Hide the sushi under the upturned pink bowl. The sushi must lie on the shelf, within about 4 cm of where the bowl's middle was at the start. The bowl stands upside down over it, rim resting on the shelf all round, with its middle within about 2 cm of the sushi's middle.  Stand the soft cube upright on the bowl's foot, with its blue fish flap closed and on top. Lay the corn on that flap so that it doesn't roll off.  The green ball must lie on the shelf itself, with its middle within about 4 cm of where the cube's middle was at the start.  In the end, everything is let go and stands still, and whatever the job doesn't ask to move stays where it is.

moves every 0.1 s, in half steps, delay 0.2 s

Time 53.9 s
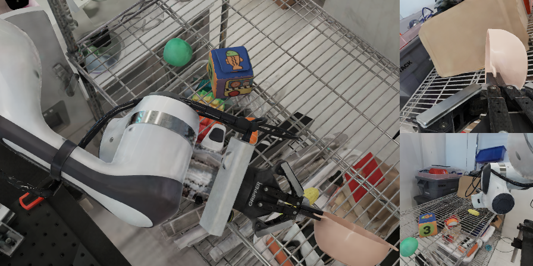C564 R549675300594522474467538414004e395603322

R496510497351464550496e528442495
R496510497351464550496
R496508497351466552496
R496506497351466550496
R495508495349464550496
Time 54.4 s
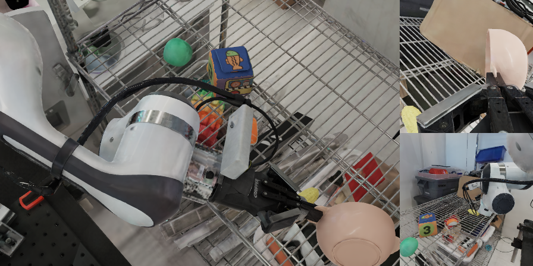C564 R549676300594523475490448415004e397600322

R495508495345464551496e524452495
R480516518386472542496e515440492
R463522545427484533496
R465520542464494522496
R456520552486500518496
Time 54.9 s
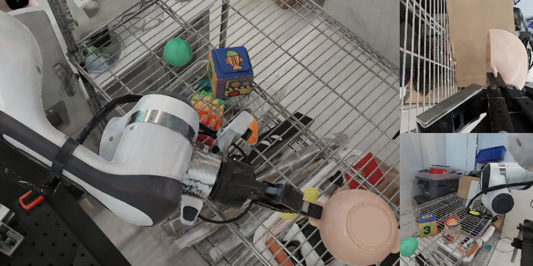C564 R548676301594523475519403482004e397598322

R448520557494502515496
R443522561498502514496
R438524568500502514496
R434524570500504514496
R438522568499504512496
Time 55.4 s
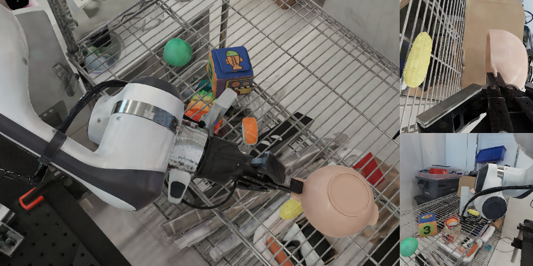C564 R542680313593527476526404492004e395591321

R436522568500504514496
R438522568500504514496e508436483
R439522566500504514496e512440484
R440522568500504514496
R440522568500506516496
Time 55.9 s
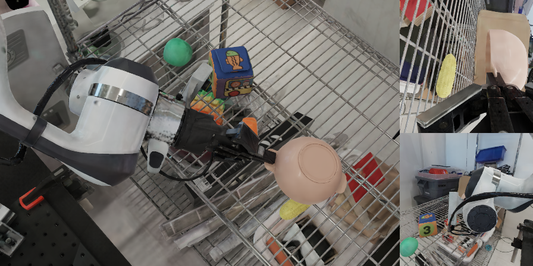C564 R532684328593530478529405492004e393585320

R443522565500506516496
R443524565500506516496
R445526565500504516496
R447528563500504516496
R449528561498504516496
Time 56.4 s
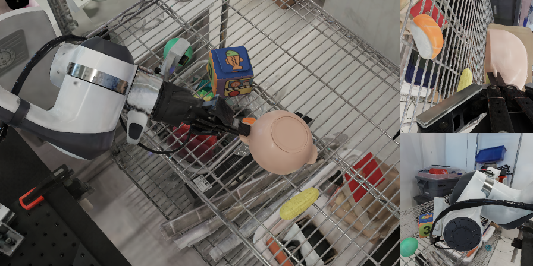C564 R522688343592533480532406491004e392581319

R454526556498506516496e528478495
R461522545498506514496e530480494
R473530525498506514496
R485536508497506512496
R491540495495506513496
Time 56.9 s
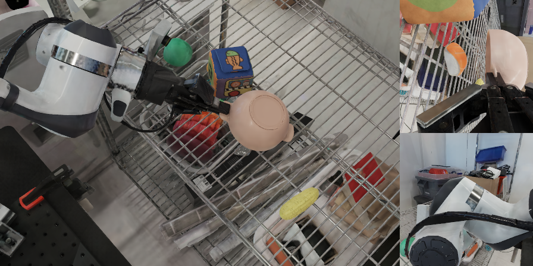C564 R513691356591536482535407490004e392581319

R495534491495506511496
R497532490495506509496
R497532492495506509496
R495536493495506507496
R495538493495504507496
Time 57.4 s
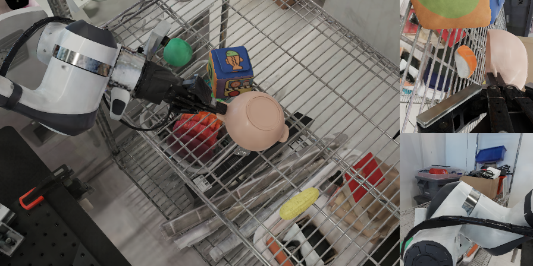C564 R512695357590538481537408490004e394582319

R495540493495504507496
R497536492497504506496
R497530494497506506540
R497524494499506508540
R495522495499506508540
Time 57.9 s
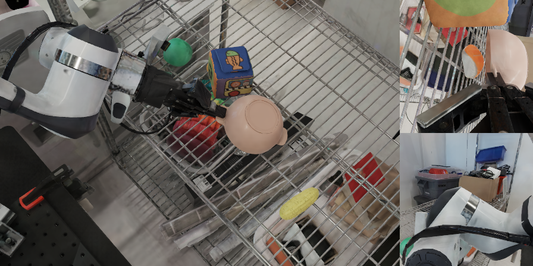C564 R512698357590538481537408491005e395584320

R495520493499506508540
R495520493497506508540
R495516495497504506535
R498510496497502504525
R500504498498500502515
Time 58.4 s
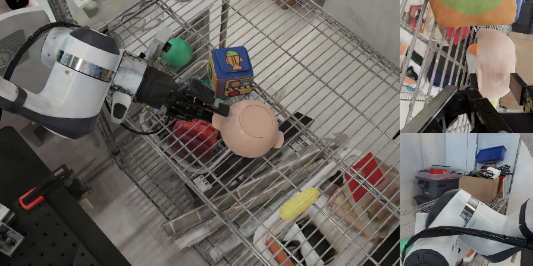C564 R512700356589540479539408490050e395585320

R500502500498500500505
hold
hold
hold
hold
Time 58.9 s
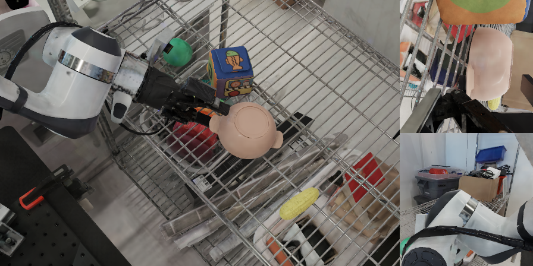C564 R512701356588541478540409490069e396585320

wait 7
R478492505
R457486509
R455444509
R461402507
R475392507511504511500
R486398504522510519500
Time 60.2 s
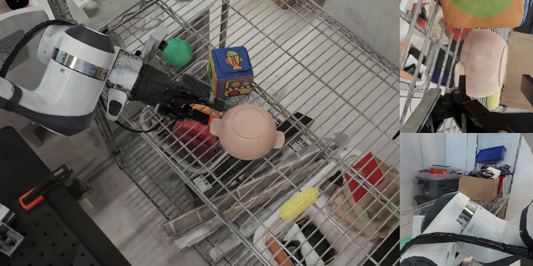C564 R509699358589539479538408491069e395584319

R496428502534516528500
R499458506539518536500
R501482510541518539505e569420457
R500496516541518539505
R497500523541520539505
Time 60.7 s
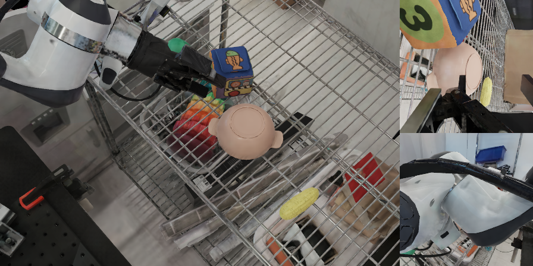C564 R509684363584549478544414474070e397570315

R498496532543520537500
R499494538541522537500
R499492540540522535500
R501492542539524536500
R503490542538524534500
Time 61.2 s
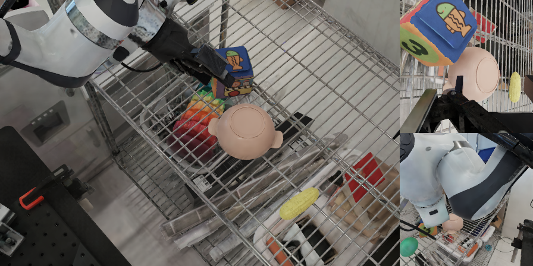C564 R511684366568570480554433448075e409563309

R503490542536526534505
R505490542534528532505
R505490540532528532512
R505488538528530533508
R505488538526532533506
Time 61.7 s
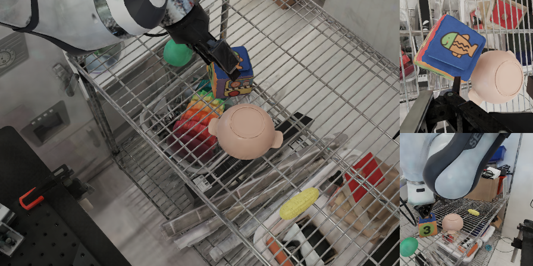C564 R513684373549586487553459426081e421561305

R506488537524534533500
R509490539522534534500
R511494539520534532500
R515500539516532530500
R514506537513528527500
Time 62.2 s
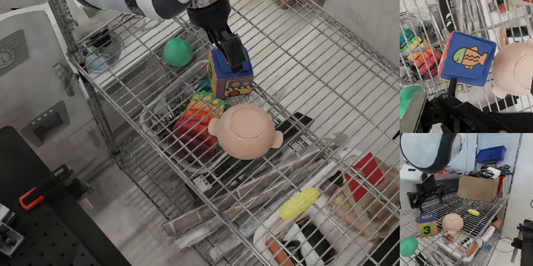C564 R514681379526596493541482411088e431562301

R514510535511524523500
R512512529508516515500
R511512527506516513500
R511510525506518515500
R511508527506520517500
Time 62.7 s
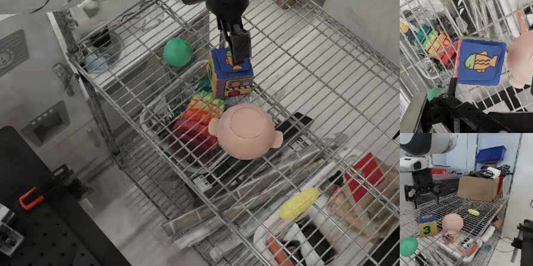C564 R515679383510600497528495404088e438567300

R515506524506520515500
R514508518503516510500
R512510515502512504500
R507512511500508500500
R503512510500508500500
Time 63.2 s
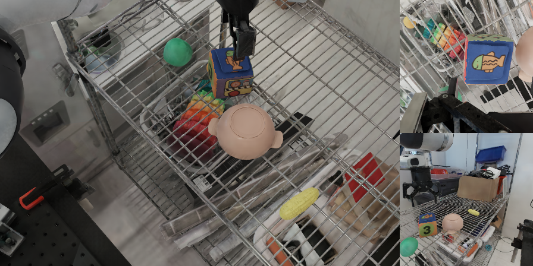C564 R516679386500600500521500402088e442573300

R501510508500508498500
R503510506500508498500
R502508504
R504506502
R504502502
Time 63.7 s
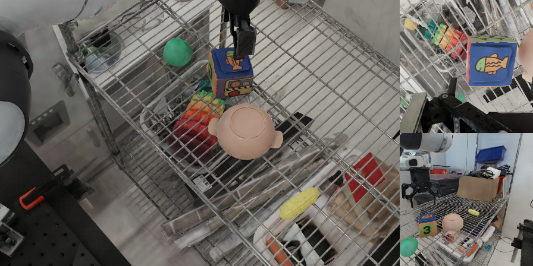C564 R516680387499600500518501402088e442574300

hold
hold
hold
hold
hold
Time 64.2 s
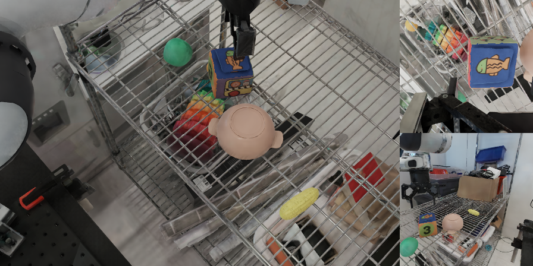C564 R517680387499600501517501401088e443576301

R503530494
R507558491
R507584491
R509598493
R511602495
R512598499
R514564502
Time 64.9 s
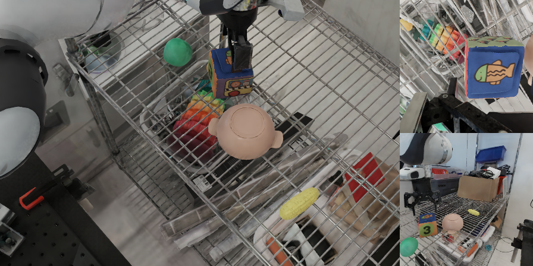C564 R516691386499600499517499401088e444580302

R515534506502502498460
R515508506504502498460
R515496506504502498460
R512494503504500500460
R510500499502500500460
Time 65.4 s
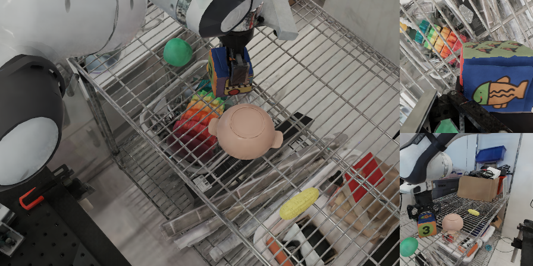C564 R516702386499600499516499401072e445587303

R508502499502500500460
R504502502502500500460
hold
R498502504
hold
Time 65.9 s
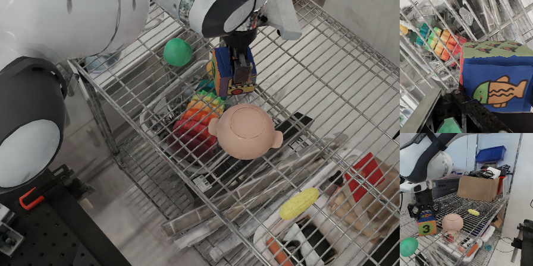C564 R518701386500600500516500401069e445587303

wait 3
R494478499
R491458495
R487424490
R482394482
R477410477
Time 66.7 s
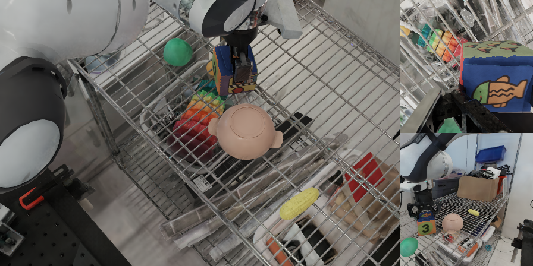C564 R519700387501600501516501401069e445586303

R472436469495498505490
R468466466493498507490
R468488468493498507490
R470494469493498507490
R473492473493498505490
